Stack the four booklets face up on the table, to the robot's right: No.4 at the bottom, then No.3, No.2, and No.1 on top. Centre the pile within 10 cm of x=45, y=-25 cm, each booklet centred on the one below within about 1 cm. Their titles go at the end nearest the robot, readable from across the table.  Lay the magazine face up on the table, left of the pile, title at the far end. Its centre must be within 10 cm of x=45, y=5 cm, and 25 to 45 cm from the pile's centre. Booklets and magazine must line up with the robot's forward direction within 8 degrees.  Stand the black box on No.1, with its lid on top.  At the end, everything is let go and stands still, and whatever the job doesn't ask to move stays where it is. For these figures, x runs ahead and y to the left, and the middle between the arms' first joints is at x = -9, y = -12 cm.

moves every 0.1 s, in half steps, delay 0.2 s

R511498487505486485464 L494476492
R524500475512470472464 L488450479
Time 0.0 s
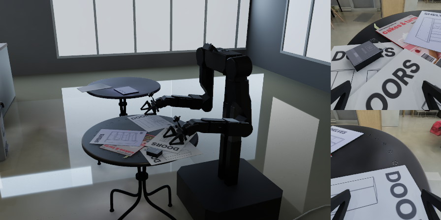C520 R461686748412536470468501595100e570683798 L500688638413538470468502595099e617683666

R525478464516464478460 L474434465501518496500
R529466453518464479462 L465428449501538492500
R541480438517462476460 L469448419492542487493
R540488442518462479466 L471476420494542481493
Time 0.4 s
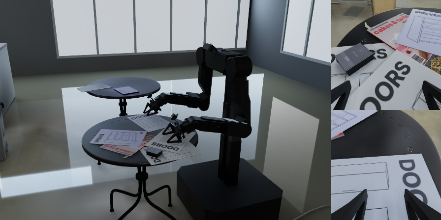C520 R466689743429558459450501587043e565682802 L497683639412544483480498598099e614682660

R529508461515472486483 L471506426497542473495
R518518473512482491500 L469512425495544473500
R514536486507490492500 L470518430493544472500
R504540495 L475526434491542471500
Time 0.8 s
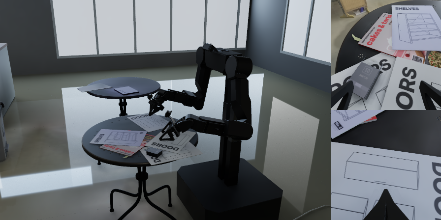C520 R473689733448571453432500574000e556681803 L492677629417554514517500599091e606670632

R501544503 L481530445492536474500
R504544506 L486532450493530476500
R505542504 L493522466496514486500
R506542506 L497510471498498493500
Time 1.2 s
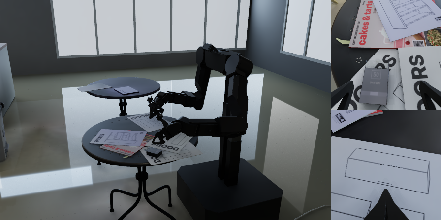C520 R473693731450571451430501571000e555681803 L487680622435567536550501587091e593655616

R508534507 L504504482
R508522507 L505504485
R507514505 L505506485
R507512505 L505506485
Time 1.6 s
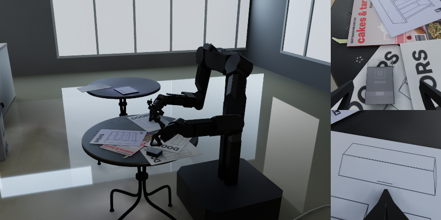C520 R473697731451572451430501571000e555681803 L486682620439570538554500584091e589651614

R507512505 L504504489
R507512505 L502502494
R507512505
R505510504
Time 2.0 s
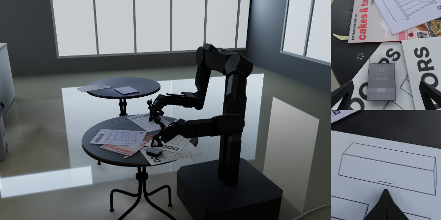C520 R473697731451572451430500571000e555681803 L487683619440571537553500585091e589651613

R505510504
R505510504
R505510504
R505510504
R505508504
R505508504
R505508504
R505508504
R505508504
R503508503
R503508503
R504508501
R504508501 L492514499
R504508501 L484532497500498500500
R504508501 L482546502504498499492
R504508501 L483552513504498499492
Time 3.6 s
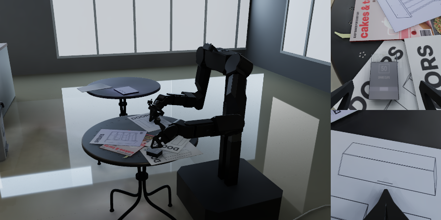C520 R473697731450572451430500571000e555680804 L486684617440571535552502585091e589651613

R504508501 L486548523504500499492
R504508501 L489536526506502500500
R504508501 L493522519504502499490
R504508501 L494510517504502499492
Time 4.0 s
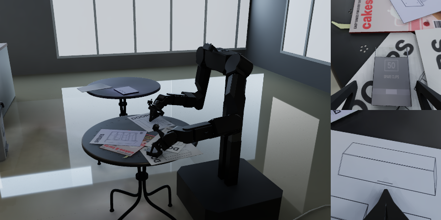C520 R473697731450572451430500571000e555680804 L485693615439571534550502587080e587652614

R504508501 L491502520
R504508501 L491500520
R504508501 L488498521
R504508501 L488498521
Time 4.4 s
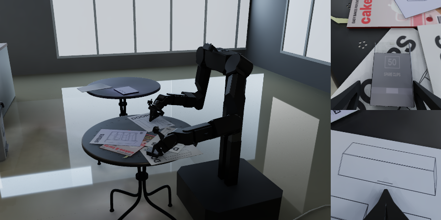C520 R473697731450572451430500571000e555680804 L485695615439572534550501587071e586652614

R504508501 L491498518501502503482
R504508501 L497500508500502500482
R504508501 L501500504500502500492
R504508501
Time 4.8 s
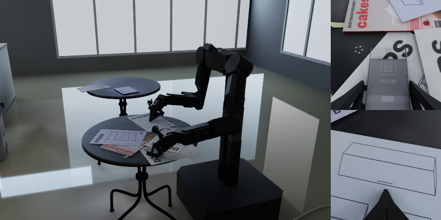C520 R473697731450572451430500571000e555680804 L484695617439571536551500586057e585652615

R504508501
R504508501
R514508514 L499498502500500500491
R524510528 L499498502500500500491
R534510542501502498500 L499490502500500500492
R537508551 L499480502
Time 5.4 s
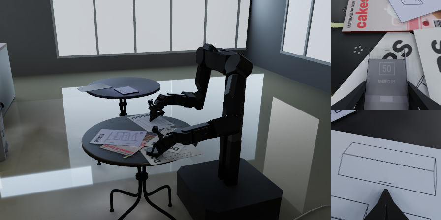C520 R474697732450572451429499571000e557680805 L484695617439571536551500586053e585652615

R534508548499504496500 L480466503499480502490
R526510541501504496500 L461454501499458504490
R512502526 L438454527501454509490
R505494515 L425472539502454505490
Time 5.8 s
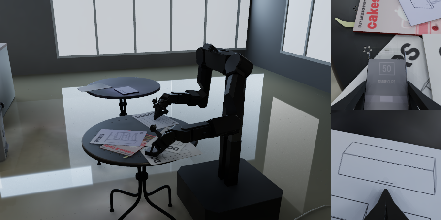C520 R481697739450571451430499571000e564679811 L481691614437573527539500592053e584654617

R499472508 L408478537502452505490
R496450505 L401478528502450505490
R489428500494502504500 L399476521502448507490
R482408496492502510500 L405488517502448505490
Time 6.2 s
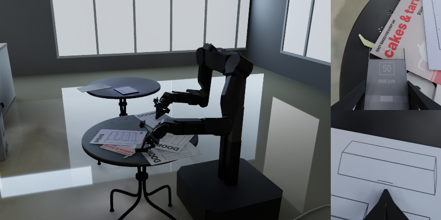C520 R484697741453575454430500571000e565678813 L466688619431572500502502600053e576662629

R479420493492502512500 L436524518504464499490
R476438489491500514500 L459546513506476496490
R479458493492502510500 L489554494503486492490
R481462493492502510500 L501548492502496494490
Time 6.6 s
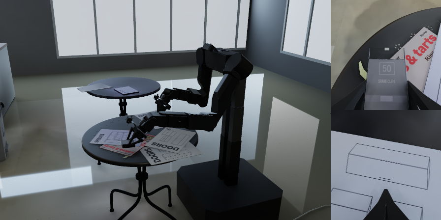C520 R485692742455577455430500572000e564678813 L448685622431569479471500596053e559662642

R481462493492500510500 L505536491
R483462494493500508500 L506530494
R485468495494502506500 L506524496
R491482497496500505500 L505522498
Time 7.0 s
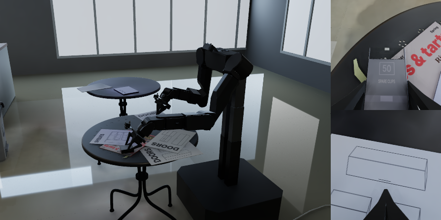C520 R484690742453576455430500572000e564678813 L447692622432570477467500594053e557662644

R497494497 L504516499501498496516
L504512499501500496516
L504512499501500498512
L505510498
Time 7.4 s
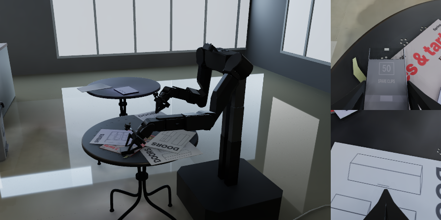C520 R483687742451574453431500572000e563678813 L447694622433570477467500594061e557662644

L505510498
L505510498
L504508499
R497500471500494500500 L503500499501500498516
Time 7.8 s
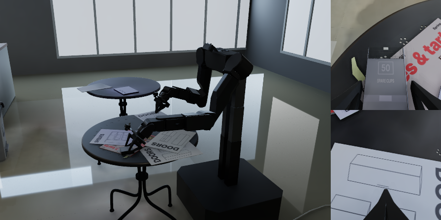C520 R483687742451574453431500572000e562678813 L447695622433570477467500595067e557662645

R494498445499490502500 L502496501500500500516
R493498406497486501500 L506452500500500500512
R497510382499484497500e445514427 L511412504499500502505
R496514367499484496500e439512415 L524398493497502509478
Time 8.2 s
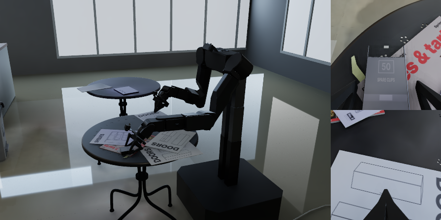C520 R481684736451572450428499570000e558679809 L448695622435573477467500595082e557662644

R492512366503486497500 L548424483497504509476
R494514362501488496500 L599474465497502503462
R494516360499486497500 L633500454498502499477
R495520365501486496500 L644506458497502501465
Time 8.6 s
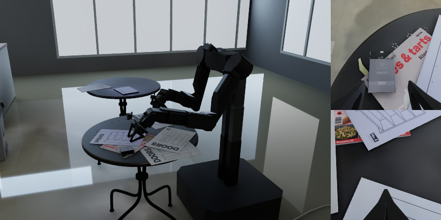C520 R478683712456571445422499562000e547681793 L453680624433572480470499595053e562664643

R494524366503486497500 L640498458495502502477
R497526372503486499500 L630504468497504503478
R500532381505486498500 L624514468495504502491
R502542411506488496500e457476453 L596524475
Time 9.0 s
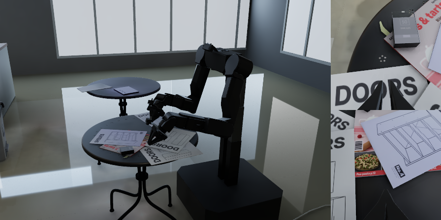C520 R475683686460569440417500556000e537679775 L479685618435574483473499596005e585672639

R503546433506492496500e462478470 L569526480
R506552470507496498500 L534522489
R509558493505498498500 L518522491
R511552498 L510524489
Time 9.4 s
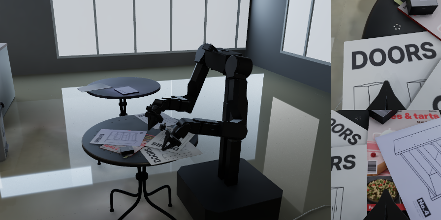C520 R474687669463569438414500551000e530675765 L495692615434573483474499597000e602674638

R511552500505498498500e492498510 L512534489
R514554503508498496500e491496514 L513542492
R511552506510498497500 L515540495
R507536505 L514528496
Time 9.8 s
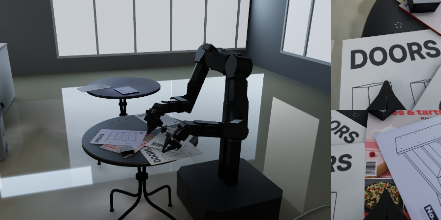C520 R473693668463568437414500550000e529675765 L495695614432571482474500597000e603674639

R510524501 L511516498
R510520501 L511514498
R510520501 L511512498
R508516503 L511512498
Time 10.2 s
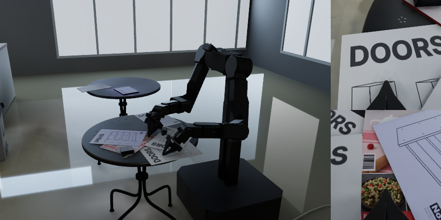C520 R474696668464570438414500551000e528674766 L495698614433572482474500596000e604675639

R506512502 L511512498
R503510503 L511512500
R503510503 L508512501
R503510503 L508512501
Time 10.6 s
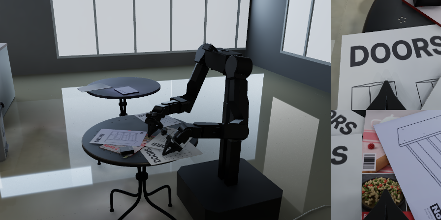C520 R474697668464570438414500550000e528674766 L495698614432571482474500596000e604675639

R503510503 L508510501
R503510503 L508510501
R503510503 L508510501
R503508503 L508510501
R503508503 L508510501
R503508503 L508510501
R503508503 L508510501
R503508503 L506510500
R501508503 L506510500
R503508503 L506508500
R503508503 L506508500
R490508505500502500500 L505510504501502496500
R479508505 L503512510
R461508509500506500500 L502512513501504496500
R447508513497510501500 L500512517
R441508517498512499500 L500512517
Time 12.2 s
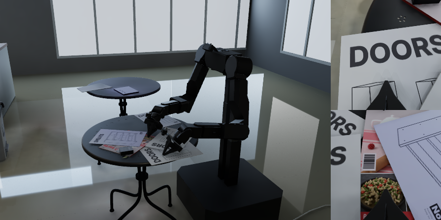C520 R472697667463569437413499550000e527674766 L496698614432571482475501597000e604674639

R438508520498512499500e468480508 L501510515
R440508521498512499500e468480508 L500510513
R443508524501510503500 L500510513
R456508516498508499500 L500510513
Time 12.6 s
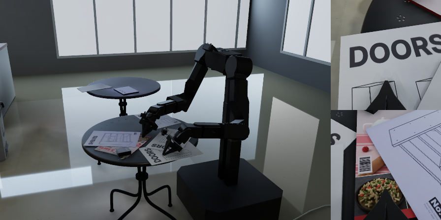C520 R463697667460567437416500554000e523671765 L496698614433572482475501597000e604674639

R463508514498508499500 L500510511
R476502515501506498500 L500510513
R484494516501506498500 L500510513
R486470514 L500510513
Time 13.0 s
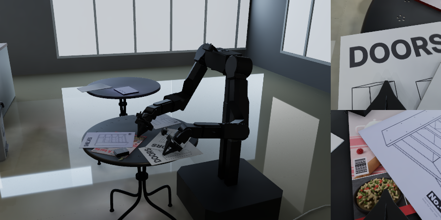C520 R457697668457565438417499556000e519668765 L496698614433572482475501597000e604674639

R487450512e485492514 L500510513
R487426506495504502500e481488512 L500510513
R487408500495500507500 L500510511
R524414481492490506500 L500510511
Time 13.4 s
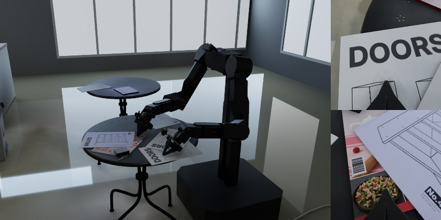C520 R457697671459570442419501559000e518668765 L496698614433572482475501597000e604674639

R555426471492482506500 L500510513
R597446471494480504500 L500510513
R625460472495482502500 L500510513
R640472469495480502500 L500510513
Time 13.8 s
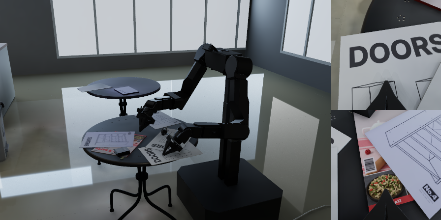C520 R463689671462572442416499554000e518668767 L496698614433572482475501597000e604674639

R632468468493480502500 L500512511
R601470466490484503500 L500512513
R573480468490488505500e520510498 L500510511
R535494480492494504500e503502503 L500510511
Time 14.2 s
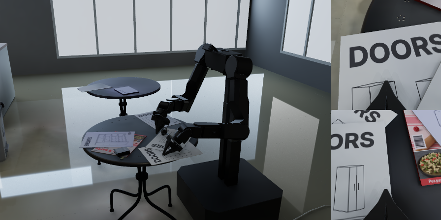C520 R488692669472576442410500543000e527674769 L496698614433572482475501597000e604674639

R511496487492496506500 L500510513
R495504496492500504500 L500512513
R496514499 L500512511
R498514499 L500510511
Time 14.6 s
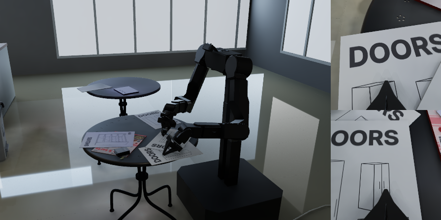C520 R495695665473574439408499539000e529675769 L496698614433572482475501597000e604674639

R499510497 L500510513
R500510500 L500510513
R501510503 L500510511
R502508505 L500512511
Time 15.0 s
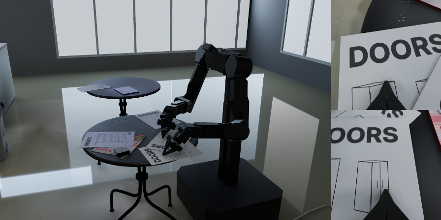C520 R495697665473572436408500539000e530675769 L496698614433572482475501597000e604674639

R502508505 L500510513
R502508505 L500510511
R502508505 L500510511
R502508505 L500510511
R502508505 L500510511
R501508504 L500510513
R502508505 L500510513
R502508505 L500510511
R502508505 L500510511
R502508505 L500510513
R502510505 L500510511
R502512505 L500510511
R520512509 L500510511
R538510513501496498500 L500510511
R565508519501490498500 L500510511
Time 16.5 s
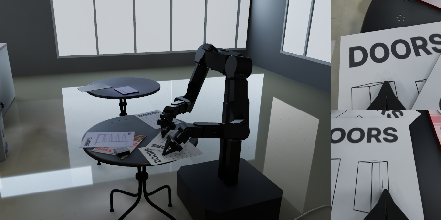C520 R495697664472572436408499539000e530676770 L496698614433572482475501597000e604674639

R579508524503488499500 L500510511
R581508524503488499500 L500510511
R577508521501488498500 L500510511
R565510521503490499500 L500512511
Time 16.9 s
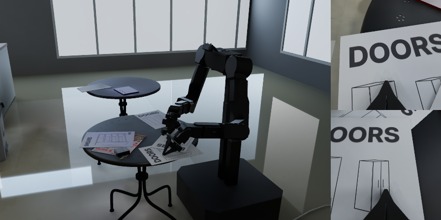C520 R504697667475572435406499535000e534678773 L496698614433572482475501597000e604674639

R555510519503492499500 L500512511
R535502515 L500502511
R519494511 L500494511
R508472507 L499474510
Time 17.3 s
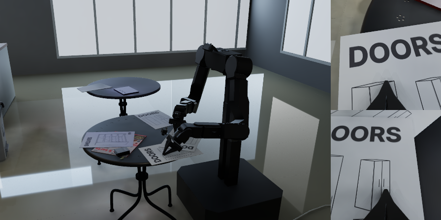C520 R514697669479572434405500530000e538680776 L496698614433572482475501597000e604674639

R504452506 L497452509
R503428499 L491432507502502507500
R496408492490500505500 L482410502498502512500
R492412512479488524500 L487410502480520520500
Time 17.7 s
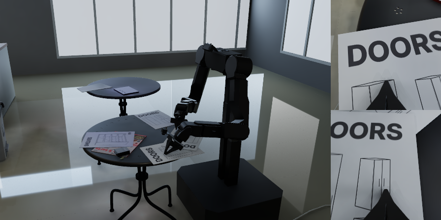C520 R517697672481577439404500529000e538680777 L498697616437576485476500597000e605674638

R487428538472476543500 L492418506466538530500
R482450593481478553514 L519442511459542526500
R485454615484480552505 L533462527458542521500
R502444620481480546505 L537458541460542524500
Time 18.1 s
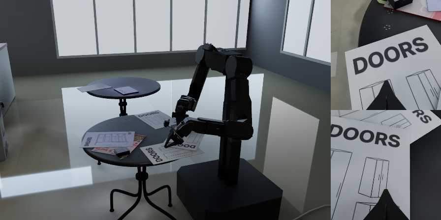C520 R515689678475568431403485520001e536678787 L499688618428568486493513599000e610671634

R505446625484482545500 L540450544458542528500
R502446626487484544507 L549452553458540528514
R497446628488488545506 L555458560458540528507
R496448626489490543506 L560460570458540528507
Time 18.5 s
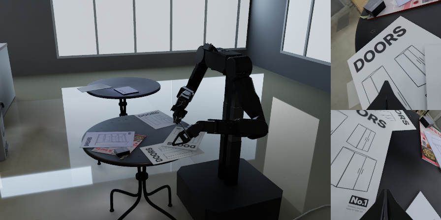C520 R513687704465554423411455509005e536667818 L510687624417555490517542589001e627664629

R493452627492492542500 L564462571458538530500
R490456624494494542506 L568462577459536532500
R490462624495494543505 L571468580461534531500
R488472623497494544507 L574474584461532531507
